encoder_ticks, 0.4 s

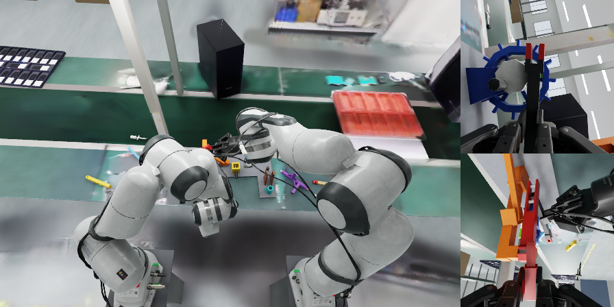R joints 27 7 10 -132 101 149 47, 463 84 258, 19 79 -58, -98 20 -6, 16. L joints -40 44 -10 -141 113 80 101, 468 191 103, 93 35 5, 3 -22 97, 16. Camera -132 6 1185, 53 0 -85, 4 -100 2
2350,2129,2166,551,3194,3742,2582,16,1592,2544,1939,442,3328,2953,3193,16

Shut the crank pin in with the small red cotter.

2350,2129,2166,551,3194,3741,2582,0,1588,2548,1935,447,3323,2952,3199,0
